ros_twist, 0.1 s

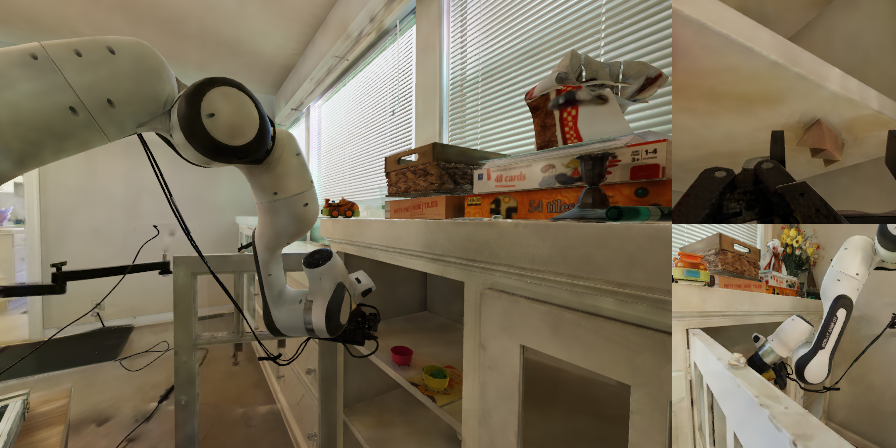R 749 94 57, 64 26 -72, -42 90 -6, 60. Camera 192 -462 394, 64 77 -3, 77 -64 0

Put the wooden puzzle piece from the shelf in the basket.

twist: {linear: {x: 0.007, y: -0.002, z: -0.004}, angular: {x: 0.00, y: 0.00, z: 0.00}}
gripper: {position: 0.060}
